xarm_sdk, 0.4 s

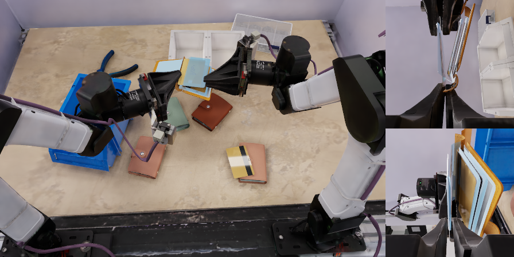R 324 -72 202, 18 98 0, -1 0 -100, 6. L 335 4 197, 36 -93 -2, -1 2 -100, 0. Camera -119 -15 702, 53 -2 -85, -4 -100 0
right.set_servo_cartesian([324.2, -72.1, 201.7, -90.2, 0.8, -10.4])
right.set_gripper_position(60)
left.set_servo_cartesian([334.9, 4.2, 197.3, -91.1, -0.1, -158.8])
left.set_gripper_position(2)

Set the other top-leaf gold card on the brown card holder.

right.set_servo_cartesian([323.8, -71.9, 200.8, -90.1, 1.2, -10.1])
right.set_gripper_position(0)
left.set_servo_cartesian([336.6, 5.6, 189.6, -92.6, -0.6, -158.0])
left.set_gripper_position(0)
